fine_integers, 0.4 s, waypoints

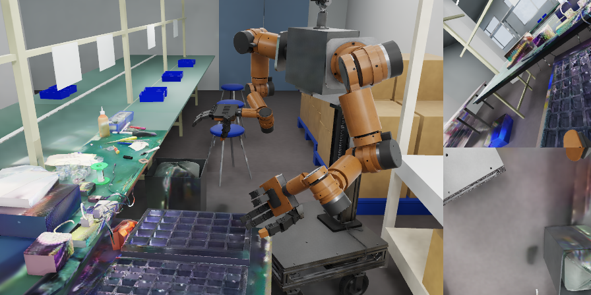R 387 -445 66, 4 -11 -99, -35 93 -12, 150, tips -95 -46 167, -185 -207 115, -160 -231 111, -38 -91 42, -19 -109 34. L 578 510 40, 87 31 -37, 30 -95 -9, 151, tips -94 46 167, -183 208 115, -160 232 111, -37 91 42, -18 109 35. Base. Camera 1084 1600 766, -32 -88 -34, -94 34 0
38667,-44520,6575,-5606,30654,-1830,15000,-9539,-4577,16723,-18458,-20722,11488,-16018,-23068,11142,-3788,-9075,4173,-1929,-10928,3414,57756,51037,4002,-23991,-2943,-15907,15100,-9421,4599,16681,-18330,20775,11474,-15951,23168,11124,-3721,9077,4200,-1849,10929,3495,0,0,0

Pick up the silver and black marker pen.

38668,-44497,6573,-5611,30652,-1830,15000,-9401,-4580,16710,-18366,-20655,11602,-15997,-23051,11168,-3788,-9081,4186,-1918,-10926,3443,57757,51032,3994,-23993,-2944,-15907,15100,-9420,4599,16681,-18273,20733,11545,-15928,23150,11152,-3721,9078,4200,-1872,10942,3449,1089,-554,94
